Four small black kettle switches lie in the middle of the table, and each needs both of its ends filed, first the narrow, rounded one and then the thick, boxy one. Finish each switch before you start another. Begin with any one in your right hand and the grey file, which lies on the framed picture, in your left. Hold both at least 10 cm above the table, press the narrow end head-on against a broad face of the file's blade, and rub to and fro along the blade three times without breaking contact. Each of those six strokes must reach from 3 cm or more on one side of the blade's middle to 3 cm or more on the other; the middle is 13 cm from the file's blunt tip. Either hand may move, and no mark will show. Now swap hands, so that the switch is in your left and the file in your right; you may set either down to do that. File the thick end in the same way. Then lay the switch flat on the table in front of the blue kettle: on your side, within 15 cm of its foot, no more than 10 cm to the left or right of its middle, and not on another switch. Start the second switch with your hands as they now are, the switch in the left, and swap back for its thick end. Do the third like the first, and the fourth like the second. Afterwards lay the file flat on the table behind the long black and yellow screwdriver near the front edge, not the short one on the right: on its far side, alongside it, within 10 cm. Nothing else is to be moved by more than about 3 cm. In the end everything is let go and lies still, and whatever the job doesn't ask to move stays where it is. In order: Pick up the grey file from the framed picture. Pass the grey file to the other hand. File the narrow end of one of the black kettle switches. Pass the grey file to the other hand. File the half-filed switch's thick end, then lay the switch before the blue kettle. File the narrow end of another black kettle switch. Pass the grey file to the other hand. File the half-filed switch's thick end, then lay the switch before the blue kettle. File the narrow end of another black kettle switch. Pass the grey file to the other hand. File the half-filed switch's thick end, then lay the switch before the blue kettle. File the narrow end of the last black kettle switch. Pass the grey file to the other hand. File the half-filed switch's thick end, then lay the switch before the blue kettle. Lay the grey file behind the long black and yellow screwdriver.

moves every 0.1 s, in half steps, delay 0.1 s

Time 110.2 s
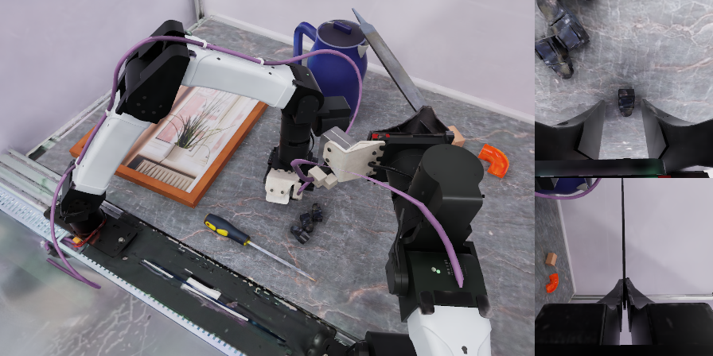C551 R548594361502500600501400500004 L507675387495597476402500521041

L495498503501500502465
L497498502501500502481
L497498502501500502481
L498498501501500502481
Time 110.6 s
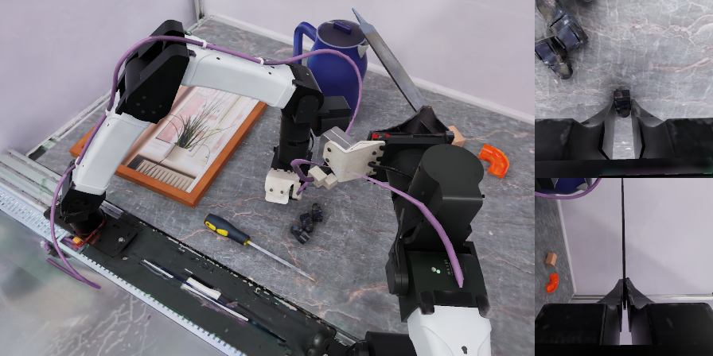C551 R548594361502500600501400500004 L506675387494597476402499521019

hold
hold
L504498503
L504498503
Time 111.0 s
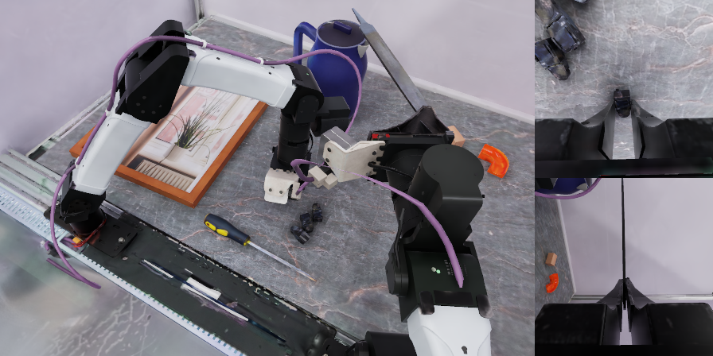C551 R548594361502500600501400500004 L506674387493597476402498521019

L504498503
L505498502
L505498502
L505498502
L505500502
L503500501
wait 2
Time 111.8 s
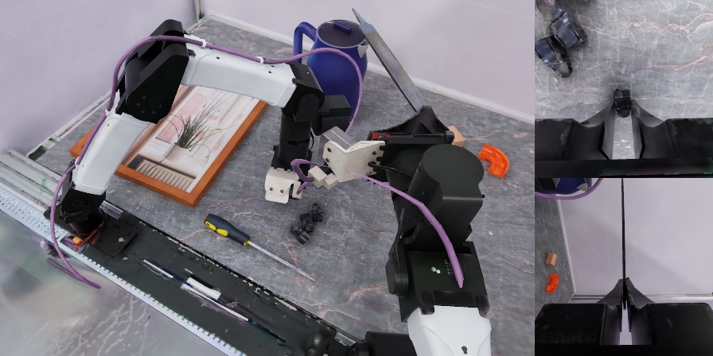C551 R548594361502500600501400500004 L506674388494597477402499521019

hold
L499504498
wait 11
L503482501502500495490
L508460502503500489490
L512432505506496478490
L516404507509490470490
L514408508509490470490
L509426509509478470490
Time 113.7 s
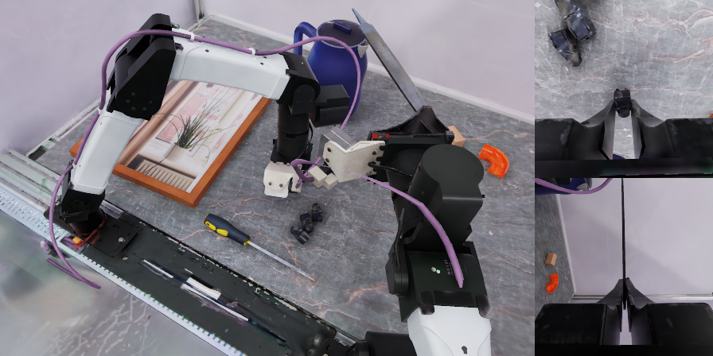C551 R548594361503500600501400500004 L508666388502598479402506520019

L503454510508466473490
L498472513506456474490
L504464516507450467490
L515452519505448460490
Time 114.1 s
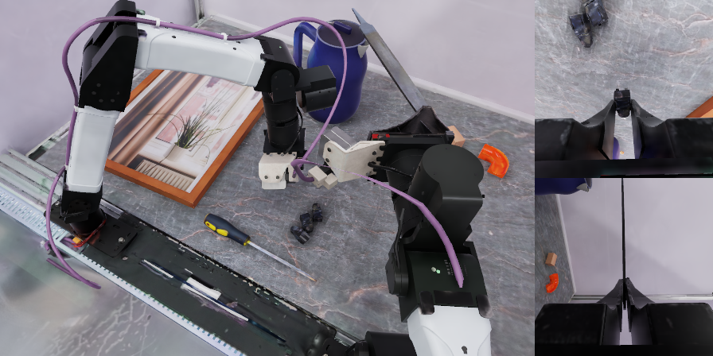C551 R548594361503500600501400500004 L506659388513598483401515507019

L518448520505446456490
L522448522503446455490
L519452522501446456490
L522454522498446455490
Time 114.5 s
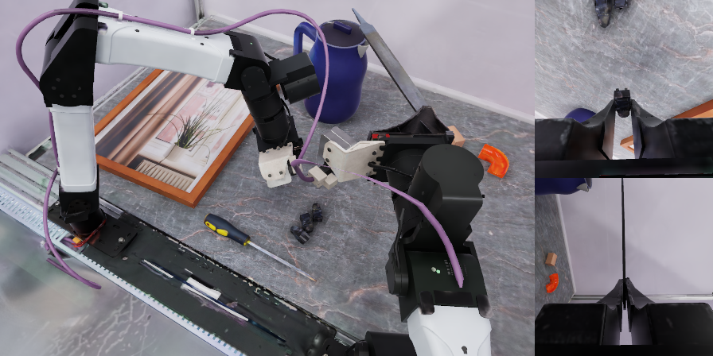C551 R548594361503500600501400500004 L505654390531594490406530485019

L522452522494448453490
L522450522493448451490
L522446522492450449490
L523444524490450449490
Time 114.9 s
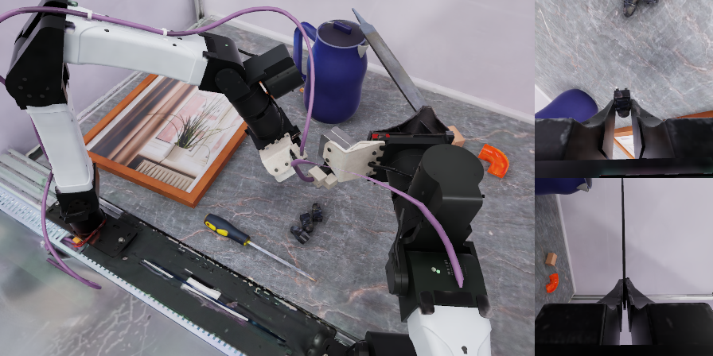C551 R548594361503500600501400500004 L504649391547588497417543465019

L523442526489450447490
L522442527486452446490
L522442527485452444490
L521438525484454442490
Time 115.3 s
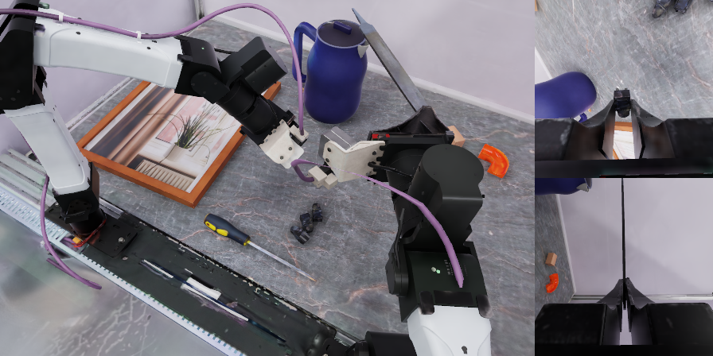C551 R548594361503500600501400500004 L504645393562579505435554446019

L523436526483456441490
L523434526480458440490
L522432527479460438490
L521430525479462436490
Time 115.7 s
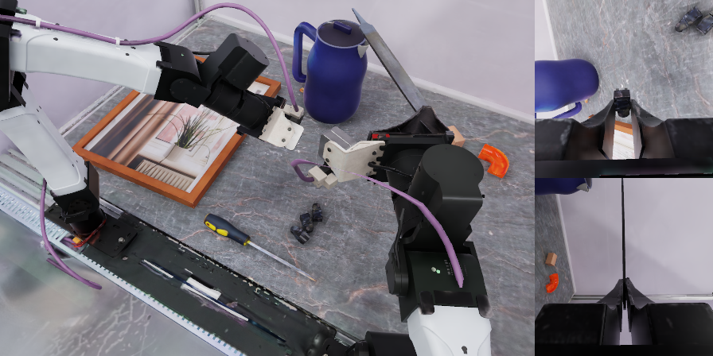C551 R548594361503500600501400500004 L504640394574566511458559431019

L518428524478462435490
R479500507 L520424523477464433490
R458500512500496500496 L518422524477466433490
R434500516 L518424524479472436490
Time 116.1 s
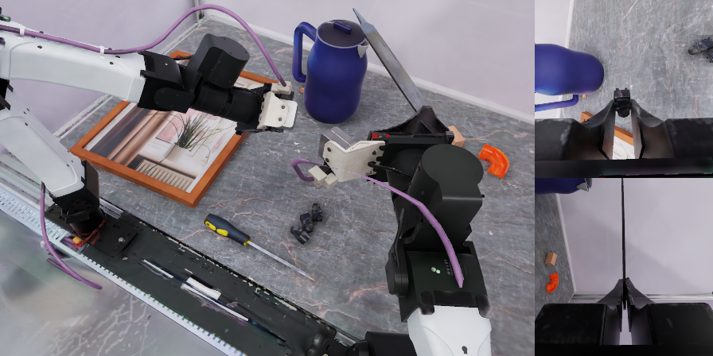C551 R547594361503500600501400500004 L504636396584551518482557420019

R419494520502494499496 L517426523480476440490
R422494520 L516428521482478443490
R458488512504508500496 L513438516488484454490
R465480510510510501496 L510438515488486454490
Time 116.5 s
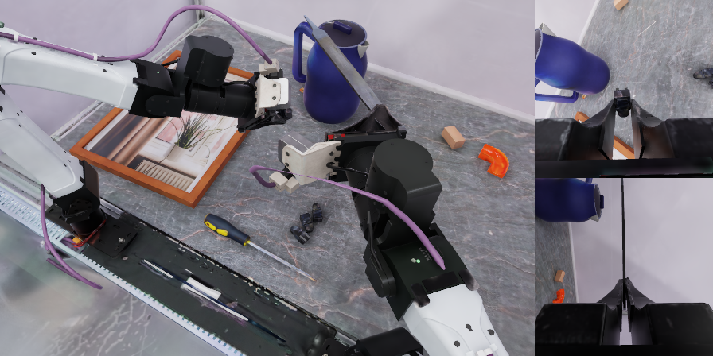C551 R531597365492504600500400504004 L505631398590538522501550413019

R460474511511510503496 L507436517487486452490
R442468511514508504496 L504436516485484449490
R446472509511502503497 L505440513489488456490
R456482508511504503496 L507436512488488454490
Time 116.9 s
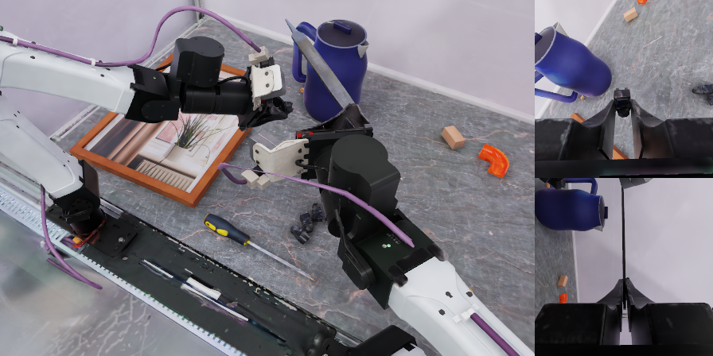C551 R522599368492505600497400505004 L505628399593528525511543410019

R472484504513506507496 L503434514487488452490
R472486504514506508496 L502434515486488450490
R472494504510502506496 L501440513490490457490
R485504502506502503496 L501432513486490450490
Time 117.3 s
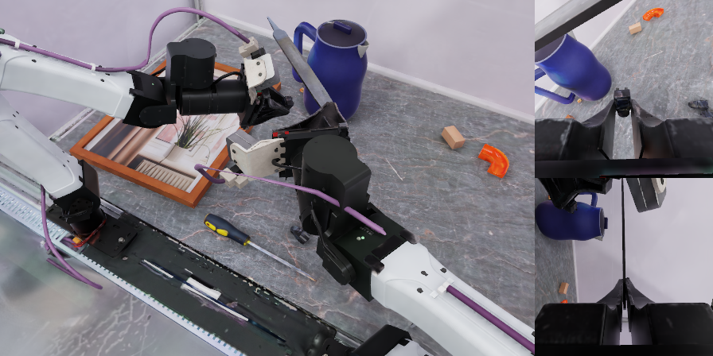C551 R515599370492502600498400502004 L506626399594519527520535408019

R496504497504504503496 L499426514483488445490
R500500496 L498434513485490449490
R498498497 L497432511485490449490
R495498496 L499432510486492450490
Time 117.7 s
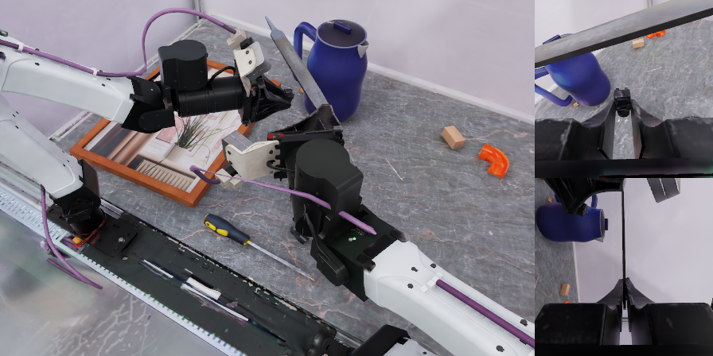C551 R515600370493501600499400501004 L506622400595508530527524407019

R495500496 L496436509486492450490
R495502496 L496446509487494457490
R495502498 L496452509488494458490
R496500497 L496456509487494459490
